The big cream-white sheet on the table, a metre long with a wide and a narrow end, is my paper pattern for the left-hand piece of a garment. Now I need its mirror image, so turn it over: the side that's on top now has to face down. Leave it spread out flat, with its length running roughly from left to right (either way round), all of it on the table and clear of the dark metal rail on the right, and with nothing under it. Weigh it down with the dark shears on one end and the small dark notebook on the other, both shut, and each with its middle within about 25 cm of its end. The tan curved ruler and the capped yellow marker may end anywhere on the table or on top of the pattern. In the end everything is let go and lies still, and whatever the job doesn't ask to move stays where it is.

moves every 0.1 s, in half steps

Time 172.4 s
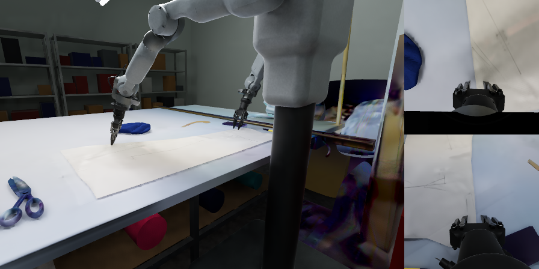C515 R552579577467592477439498579045e606430555 L389576493471596499523506403045e467451450

R501504498500500500460 L505510497500500497460
R500502500500500500460 L505510497500500497460
R499498504502500501465 L505510497500500497467
R502498501501500498484 L503506497498500499487
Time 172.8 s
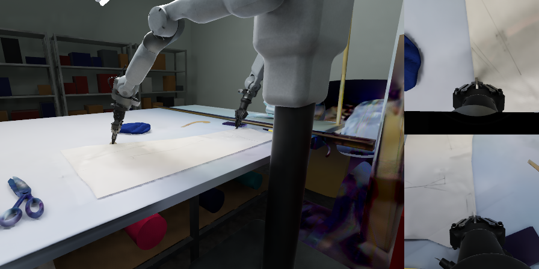C515 R552579577467592477439498579009e606430555 L390577493471596499523506403010e467452450

R503498500500500500492 L503504497500500500492
R501500498500500500492 L501504498500500500492
R500500500500500500492 L500500500500500500492
hold
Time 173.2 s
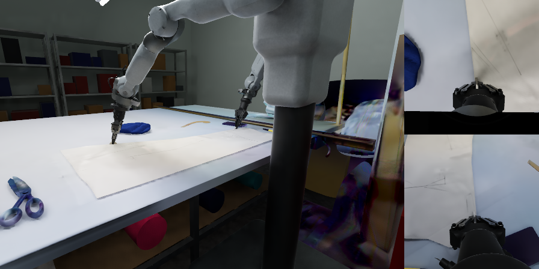C515 R552579577467592477439498579009e606430555 L390577493471596499523506403010e467452450

hold
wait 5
R495488503503500503492 L500480500
R492476506505500504492 L500462500502500501492
R484452515509502511492 L496422499505500507492
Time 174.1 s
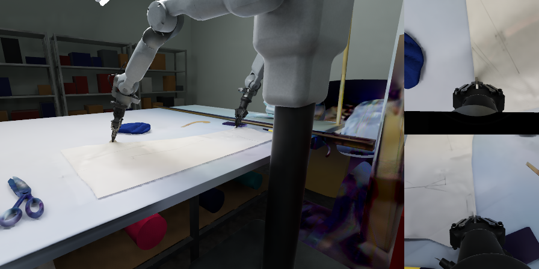C515 R551577578466592479439495579009e608427555 L390572493470595500523507403010e467445449

R476436524515500516492 L495398496505500510492
R468422525521500521492 L495378490505500512492
R462416525523502525492 L493374483507500514492e488376447
R456412523523500528492e570452487 L490372478509498514492e490382430
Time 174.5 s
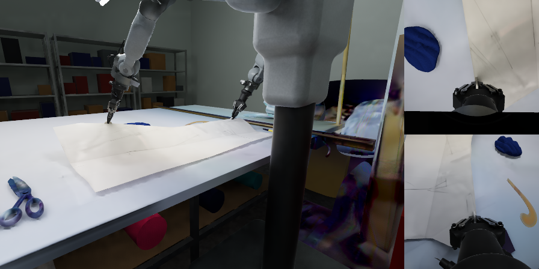C515 R546565582454589491440477577009e614417553 L387551492461592504522513403010e465424444

R453412526526500528492e573462487 L492372479512496513491
R444410528525502530492 L489370479514496518491
R438410525523500528492 L484370476515494519491
R435410528522498527492 L485376471515492519491
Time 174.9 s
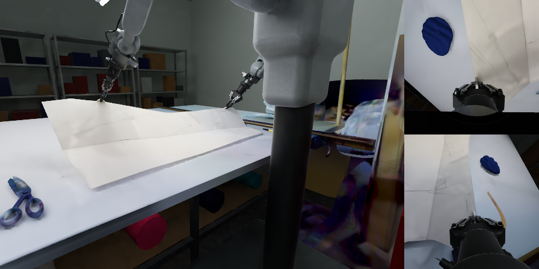C515 R533546589437577507447451569009e625411551 L383522487448585512524528407010e467402429

R435412528522498527491e538492493 L487376475517490520491e515428420
R431414530520496526491e532500497 L487376478523488520491e511438411
R431416530519496524491 L487378481526488515491
R435420528520496523491 L488382489528494514491
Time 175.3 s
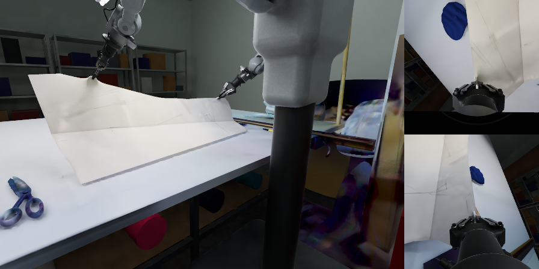C515 R520531596425564516455433559009e629410550 L379497483436574520526546415010e470390413

R439424524520496523491 L485388490529498512492
R451434516517496520491 L491402489528506511492
R461440511515498519491 L495408490528510511492
R473446506515500516491 L501418493526516510492e506500393
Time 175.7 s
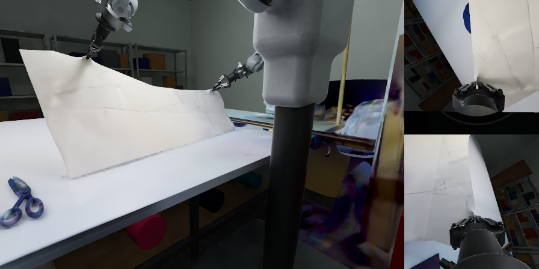C515 R511519600417552521463421550009e630410549 L377480482432564535520562424009e473384398

R482452500515500516491 L502424494526520510492e504510392
R490454496514500515491e531508498 L504430493526520510492
R495458493514500515491e534510498 L507434492523520510492
R499454492514500515492 L508436488520520510492
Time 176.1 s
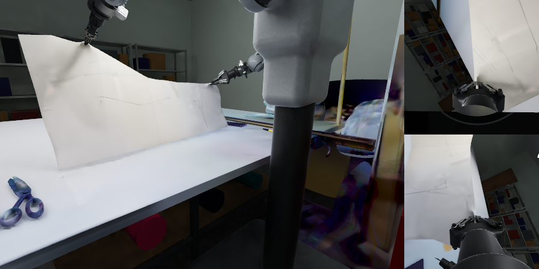C515 R508508600412539527473412539009e635410549 L378465481435550557502576435009e474387377

R503458487512500513492 L508436485519520512492
R510466482512502513492 L514446478518518510492
R517476478514502512492 L521458470516514509492
R526500467512500511492 L535490457515510508492e519536418
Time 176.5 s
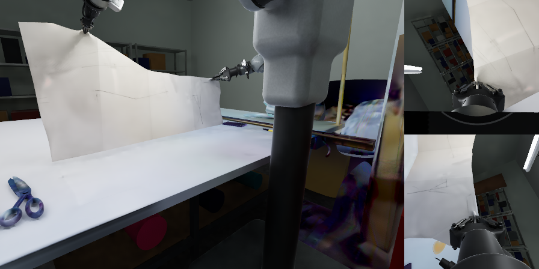C515 R509501597409529531481407531009e639411548 L380456478439539569490582444009e477390364

R535516464511500512492 L546514447513508509492e521544415
R545534455509500511492 L560536435513506506492
R552542447508500509492 L568538426512504505492
R557536441506500508492e552544495 L572536415507498501492
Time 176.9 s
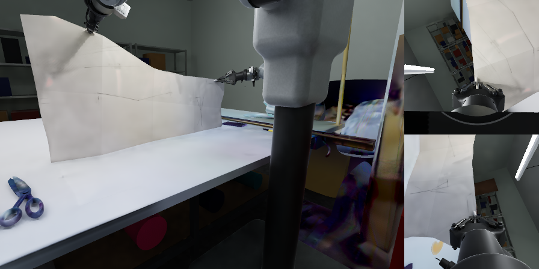C515 R516503590407518533489403521009e645417548 L391458466441527576480587454009e484396349

R558528437506500508492e560544489 L575536409504496498492
R555524444506500508492 L574542410503494497492
R549532447503500505492 L568552413501494496492
R538534459502500501492 L552554431499494492492
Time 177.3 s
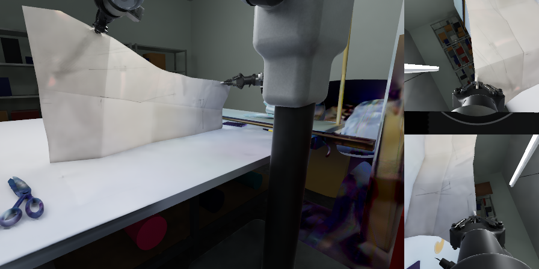C515 R526507578406509533495401514009e654424547 L406462449438522576480588458009e498390342

R531534468500500500492e527530494 L538552448498494490492
R517524483e520522496 L525536474497498492492
R508508494 L514512496
R500498497 L504500501
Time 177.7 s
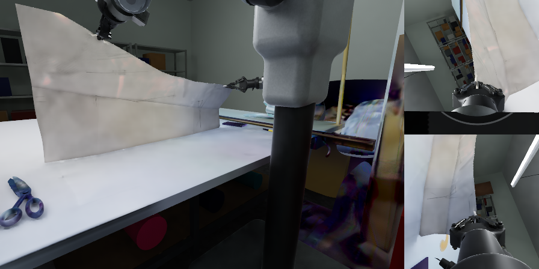C515 R530511575406510533494401514009e657427546 L409468444438526574484589456009e501389341

R498498496
R498498496 L503502503
R498498496 L503502503
hold
hold
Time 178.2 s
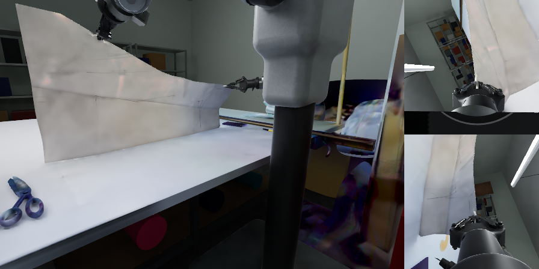C515 R530511575406510533494401514009e657427546 L409468444438526574484588456009e501389341

hold
hold
hold
hold
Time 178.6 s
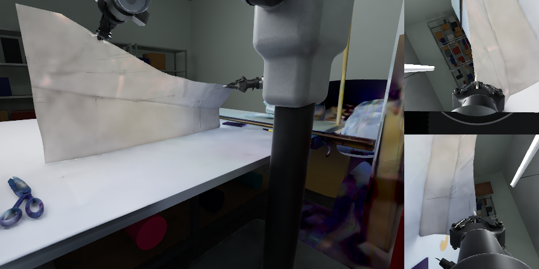C515 R530511575406510533494401514009e657427546 L410468444438526574484588456009e501389341

hold
hold
hold
hold
